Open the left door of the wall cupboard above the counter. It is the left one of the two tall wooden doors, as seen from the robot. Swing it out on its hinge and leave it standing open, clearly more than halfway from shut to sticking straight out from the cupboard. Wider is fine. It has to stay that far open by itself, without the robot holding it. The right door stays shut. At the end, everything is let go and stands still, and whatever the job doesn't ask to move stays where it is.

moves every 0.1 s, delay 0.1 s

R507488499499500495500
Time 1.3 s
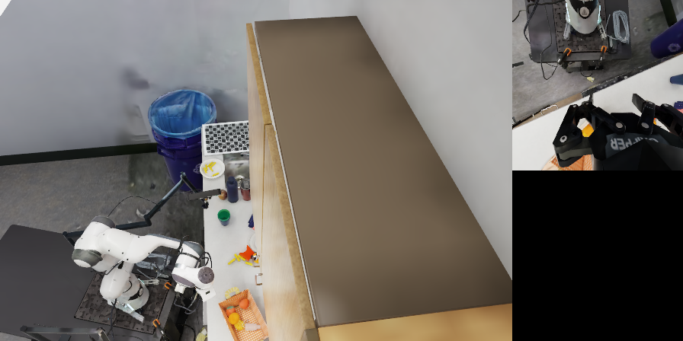C552 R430941414476594522526484595087e336835421

R514476498497500491500
R525456497495499484500
R531438497493499478500
R534427498492498475500
R533423498491498474500
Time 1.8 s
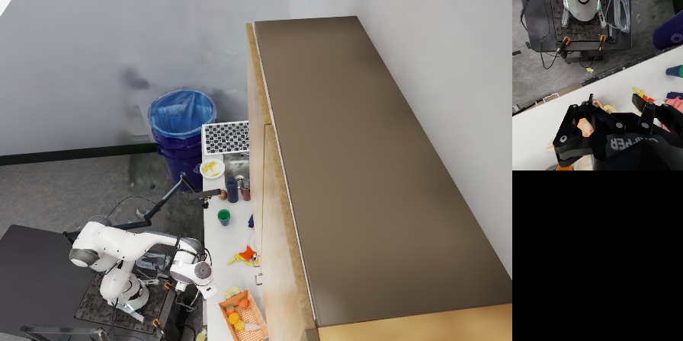C552 R439931413490598519524484596087e332836422

R532424497491499474500
R533427496490499474500
R533429495490499475500
R534430496491499475500
R534429496491500475500
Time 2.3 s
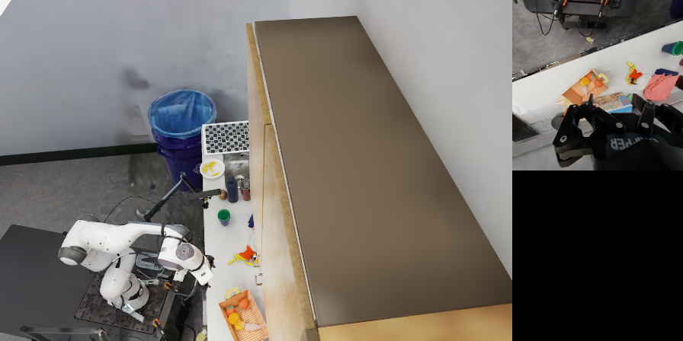C552 R453904411523597510517486598087e319837425

R535429496491500475500
R534428496491499475500
R534428496491499475500
R533428496491499476500
R533428496490499476500
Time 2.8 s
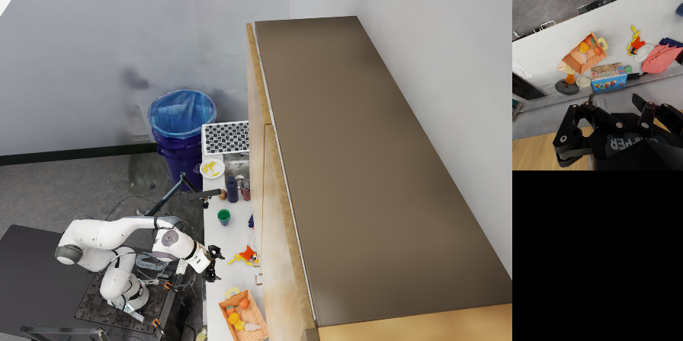C552 R468878410554584501513491599087e315838426

R533428497490499476500
R534428497490498476500
R531437497492499479500
R528446496492499482500
R521466496494499489500
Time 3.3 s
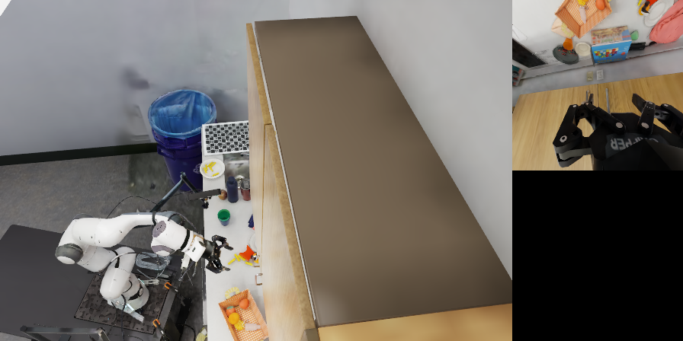C552 R480852409577564495510496599087e316838426

R514481497495499494500
R509491497496499498500
R506493498497499499500
R505493498497499499500
R504493498497499499500
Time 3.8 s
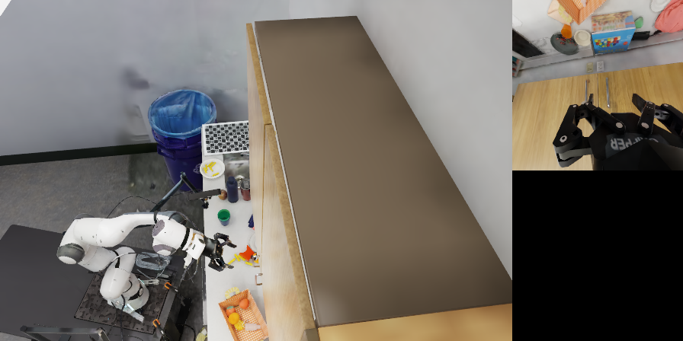C552 R483847408581558494510498600087e317838426

R504495498
R503497499
R502499499
hold
hold
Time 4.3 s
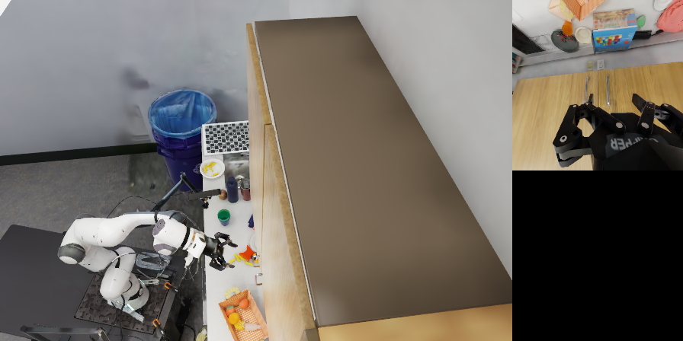C552 R484846408582557493509500600087e318838426

hold
hold
R512507498
R524513498
R532518498
R530516498
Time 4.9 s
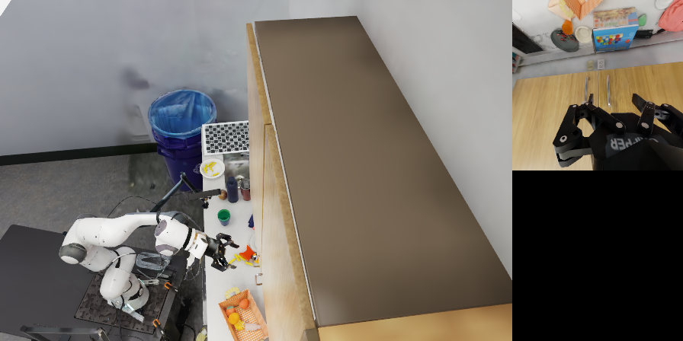C552 R487847408582557493509500600087e320837426

R528513498
R523509498
R518506499
R515504500
R512503500
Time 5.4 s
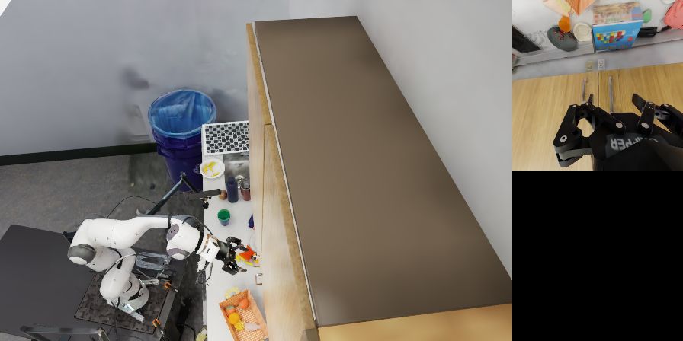C552 R497853407582557493509500600087e329836424

R510503500
R509503500
R509504501
R507502501
R506502501
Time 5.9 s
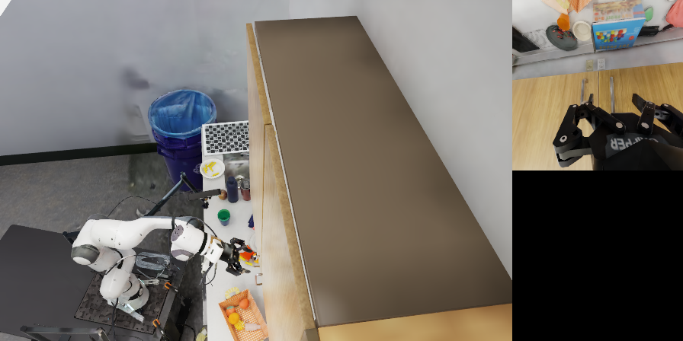C552 R500855407582557493509501600087e333836424

R505501501
R504501501500501500460
R503500501501501500460
R502500501501501500460
R501499501501501500460
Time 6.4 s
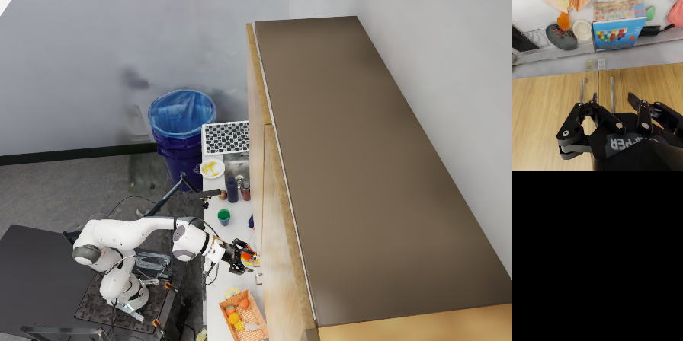C552 R502855406581557492508501600066e334836424

R501499502501501500460
R500500502501501500460
R500500502501501500466
R500500501502501500480
R500500500501501500491
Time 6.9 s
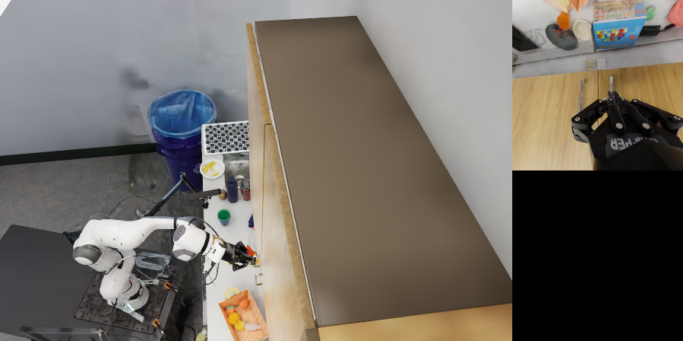C552 R502855407582557492508501600009e335835424

R500500500501501500491
R500500500501501500491
hold
hold
hold
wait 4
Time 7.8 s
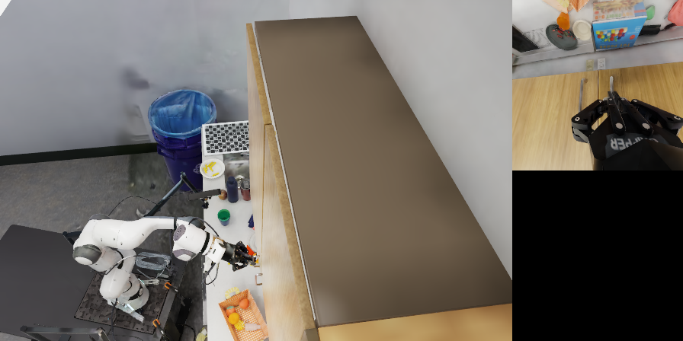C552 R502855407582557492509501600009e335836424

hold
R494500500
R487500500500502500491
R475500500500504500491
R463500500500506500491
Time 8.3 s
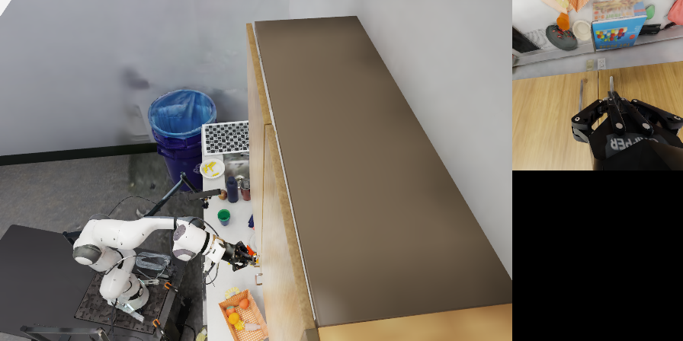C552 R502855407581557491510500599009e334836424

R449500501500508500491
R437501503500509500491
R439500504500508500491
R436500506499507500491
R435500509499507500491
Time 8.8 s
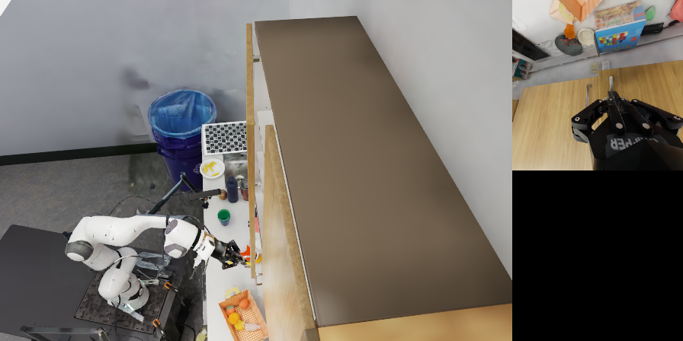C552 R491855407580558484520499598009e324837429

R435500511498508500491
R434500514498508500491
R434500516498509499491
R434500518498508499491
R435500521498508499491
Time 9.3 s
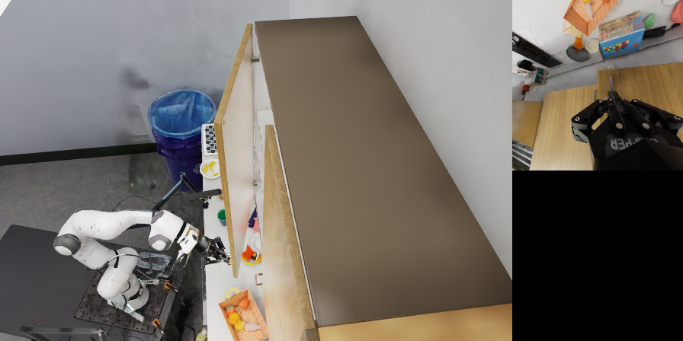C552 R473855410577558475532499595009e308842437

R437500523498508499491
R438500524498508499491
R441500527498507498491
R442500529498507498491
R444500530498507498491
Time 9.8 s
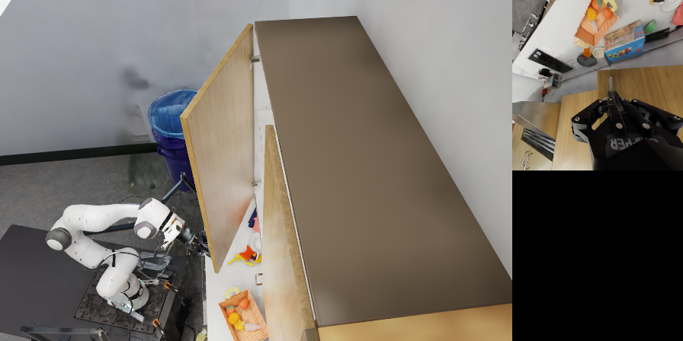C552 R454855416573559465544499590009e294852446

R446500532498507498491
R448500533498506498491
R450500534498506498491
R452500536499505498491
R454500538499505498491
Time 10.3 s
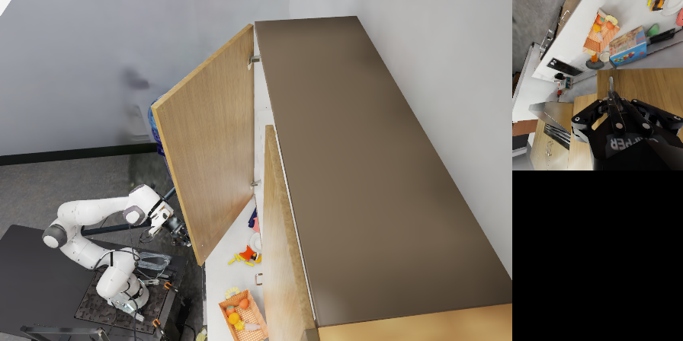C552 R437855426567558454556501583009e283864453

R455500539500505498491
R457500541501505499491
R459500542501505499491
R460500543502504500491
R463500544502504500491
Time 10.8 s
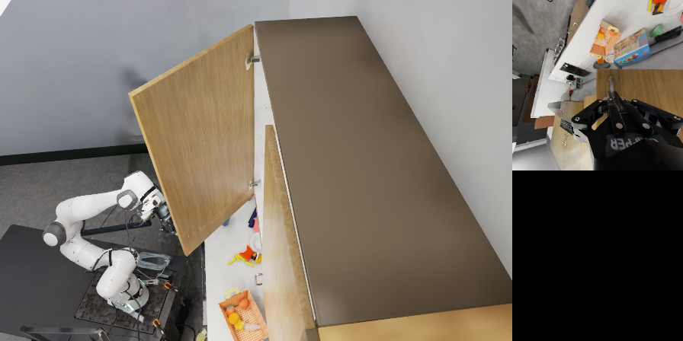C552 R423855438561556445566502575009e277873458

R465500545502504500491
R467500545502504500491
R469500546502505500491
R471500547502505500491
R473500547502505500491
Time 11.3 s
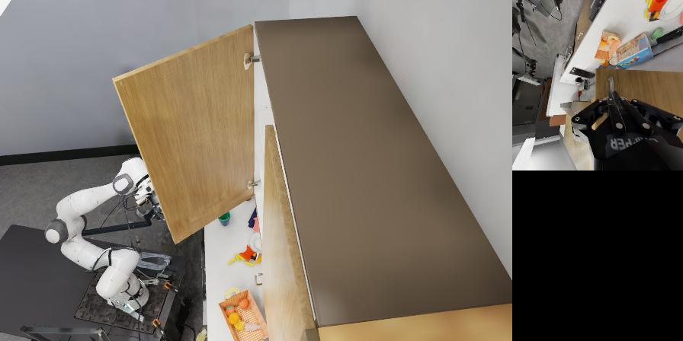C552 R411855453555556438574501567009e276878462

R481500534
R484501532502501500491
R486501530502501500491
R487501529502501500491
R488501529
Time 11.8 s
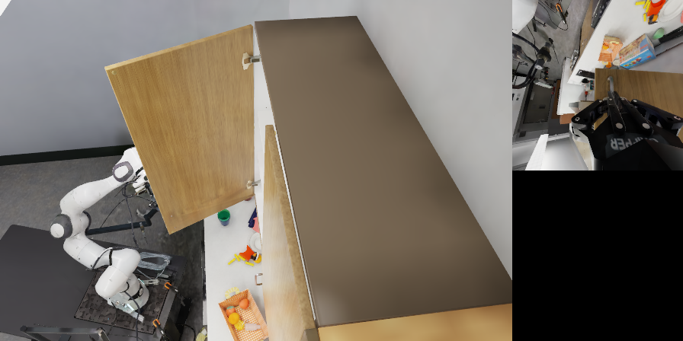C552 R404855465549555433580501560009e279880467

R490501522503499501491
R492501519503498501491
R494501517503498501491
R494501516503498501491
R494501516503498501491
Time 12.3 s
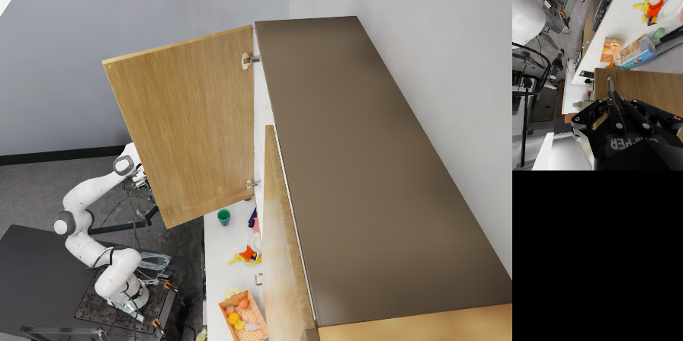C552 R402855471547555431583501556009e281881471

R494501516503497501491
R495501515503497501491
R495501514503497501491
R496501512503497501491
R497501509503496502491
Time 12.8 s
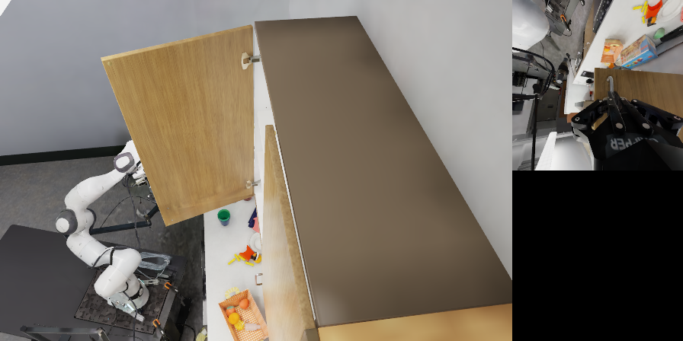C552 R400855475545555430584500554009e283881473

R498501507503496502491
R498501505503496502491
R498501505503496502491
R498501505503496502491
R498501504503496502491
R499501503502496502491
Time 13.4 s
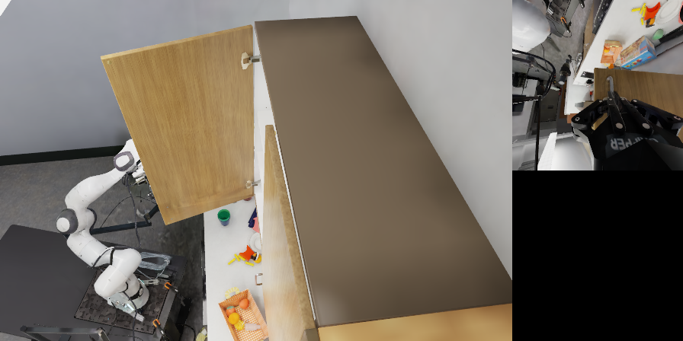C552 R400855476546556431584500555009e283881473

R500501501501497501491
hold
hold
R500501500499499500540
R499501500499499500540
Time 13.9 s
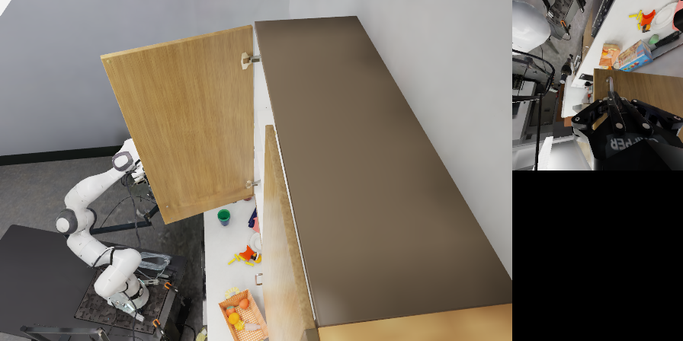C552 R400855477546558433582500557009e283881473

R499501501499500499540
R496500499498501499540
R487486508498502499540
R478472519498503499540
R470456530498503499534
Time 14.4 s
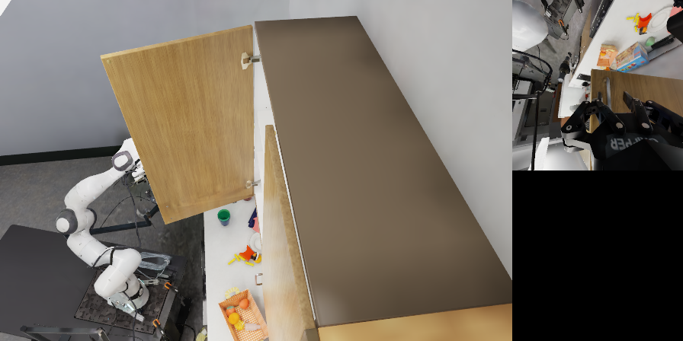C552 R400854480549558435580500560060e284881474

R466444535499504500522
R476455524500504501510
R488469511501504502500
R497483498501504502500
R500492493502504502500
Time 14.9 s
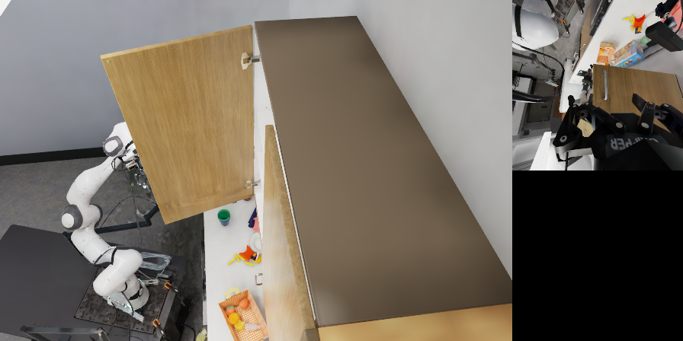C552 R391841492550555433580499560087e290879478

R498496492501504502500
R495496492501504502500
R496496493501503501500
R497495495
R499497497
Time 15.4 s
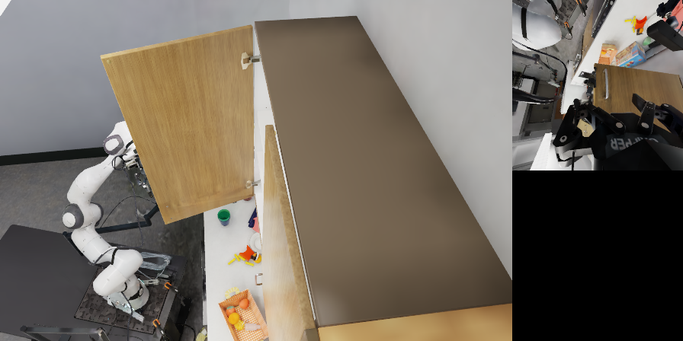C552 R391840490547557433581501558087e292876477

hold
hold
R498502500
R498502500
hold
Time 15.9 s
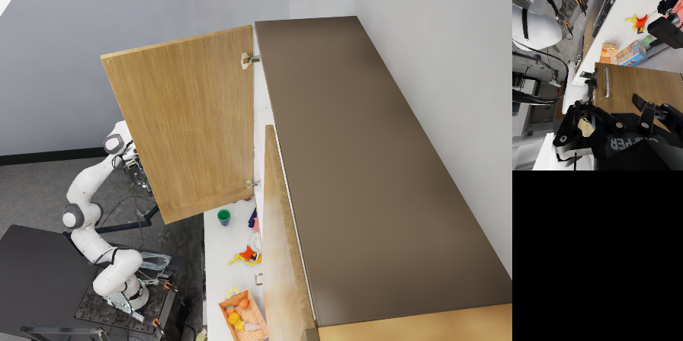C552 R391839490547557433582500557087e293875477

hold
R501501498
R501501498
R501501498
R501501498
R501501498
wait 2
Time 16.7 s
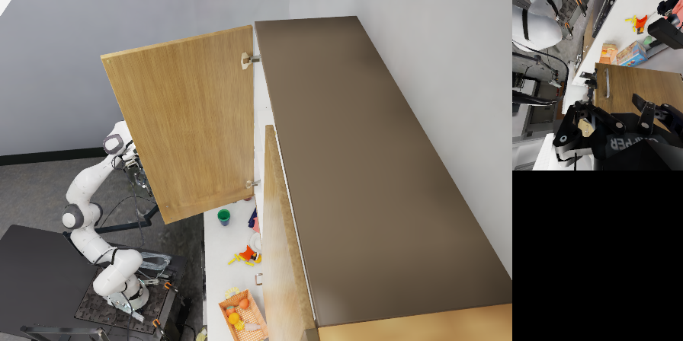C552 R390839490547558433582500557087e292874476

hold
hold
hold
hold
hold
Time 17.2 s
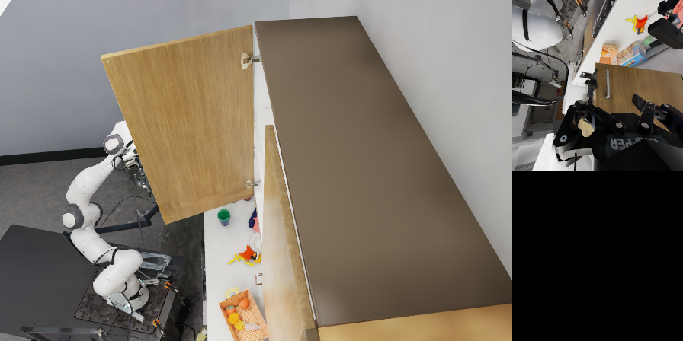C552 R391840490547558433582500557087e292874476

hold
hold
hold
hold
hold
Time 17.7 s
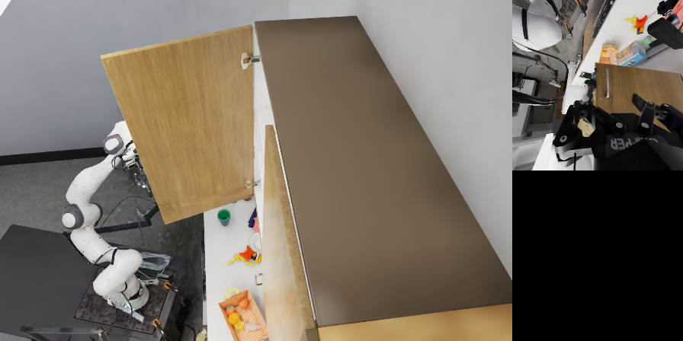C552 R391839490547558433582500558087e292874476

hold
hold
hold
hold
hold
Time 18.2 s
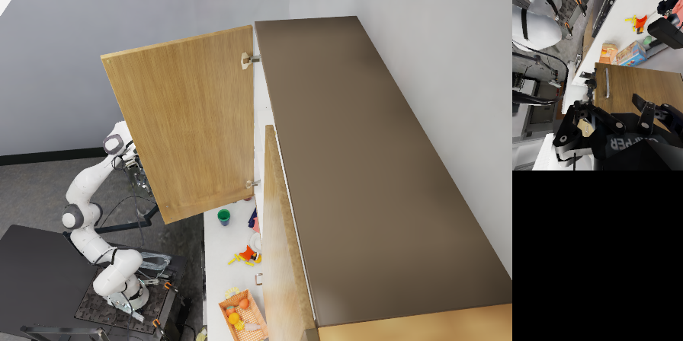C552 R391839490547558433582500558087e292874476

done
